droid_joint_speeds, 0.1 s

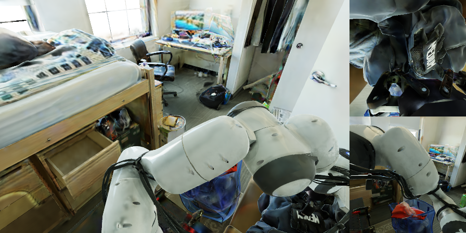R joints -51 51 10 -89 -13 140 -122, 518 -462 741, 0 0 -100, -100 8 0, 83. Camera -141 -230 1526, 66 47 -59, 58 -81 0

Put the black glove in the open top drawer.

[0.00, 0.03, 0.00, 0.03, -0.03, 0.00, 0.00, 0.11]
